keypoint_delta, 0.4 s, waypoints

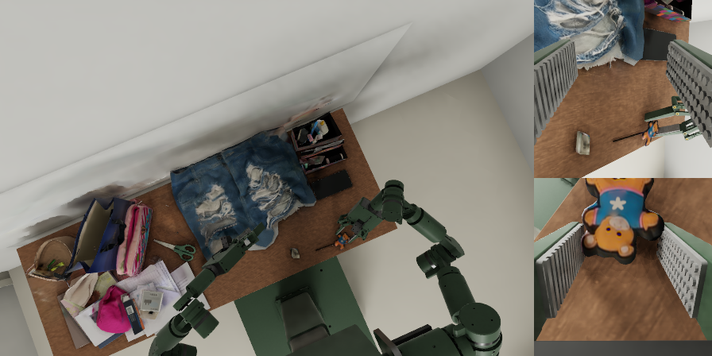R 294 1438 -72, -27 85 -45, -83 3 55, 47. L -36 1253 -44, 52 69 51, 66 -70 28, 55. Camera 1458, 0 100 10, 100 0 0

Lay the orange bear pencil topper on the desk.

R500502500514500490487501508 L500500500504497501498503499
